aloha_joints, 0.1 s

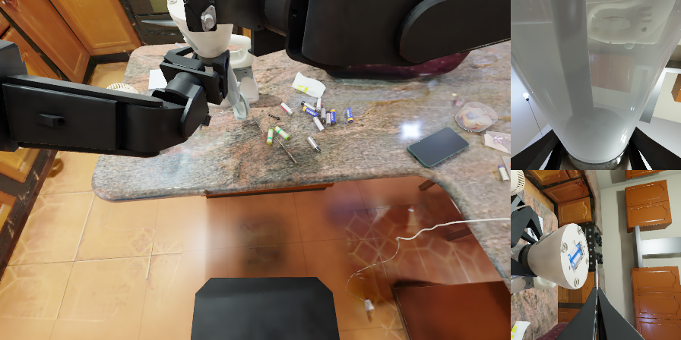R joints -97 25 108 -119 -13 -18 54, 558 53 387, 79 59 -18, 23 -2 97, 1. L joints 77 -37 -111 113 -77 -57 -44, 627 110 254, 94 -33 6, 33 95 2, 58. Torso joints 16. Base. Camera 217 26 520, 49 1 -87, -1 -100 -1
[1.339, -0.646, -1.945, 1.974, -1.348, -0.992, -0.770, 0.58, -1.698, 0.436, 1.879, -2.084, -0.221, -0.307, 0.939, 0.01, 0.016, 0.000, 0.000, 0.000]

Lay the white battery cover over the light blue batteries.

[1.339, -0.646, -1.945, 1.974, -1.348, -0.992, -0.770, 0.18, -1.740, 0.390, 1.907, -2.023, -0.211, -0.240, 0.899, 0.00, 0.016, 0.000, 0.000, 0.000]
